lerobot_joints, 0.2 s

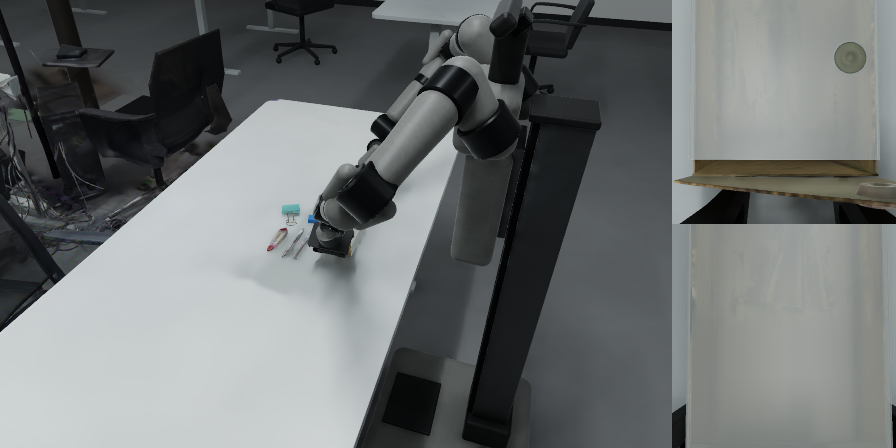R joints -47 61 -83 -106 15 11 -31, 317 -133 18, 1 49 -87, 100 -1 1, 74. L joints -50 51 -87 -107 21 21 -26, 314 54 23, -1 -50 -87, -100 1 0, 39. Camera -34 1058 870, 27 -77 -58, -95 -33 0
{"right_j1.pos": -47.0, "right_j2.pos": 61.4, "right_j3.pos": -83.2, "right_j4.pos": -105.8, "right_j5.pos": 15.0, "right_j6.pos": 10.8, "right_j7.pos": -31.1, "right_grip.pos": 83, "left_j1.pos": -50.0, "left_j2.pos": 50.9, "left_j3.pos": -86.7, "left_j4.pos": -107.3, "left_j5.pos": 20.6, "left_j6.pos": 20.5, "left_j7.pos": -25.5, "left_grip.pos": 44}

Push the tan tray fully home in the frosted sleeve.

{"right_j1.pos": -46.4, "right_j2.pos": 60.4, "right_j3.pos": -82.8, "right_j4.pos": -105.6, "right_j5.pos": 15.7, "right_j6.pos": 10.6, "right_j7.pos": -31.4, "right_grip.pos": 76, "left_j1.pos": -49.9, "left_j2.pos": 50.9, "left_j3.pos": -86.8, "left_j4.pos": -107.5, "left_j5.pos": 20.8, "left_j6.pos": 21.0, "left_j7.pos": -25.0, "left_grip.pos": 44}
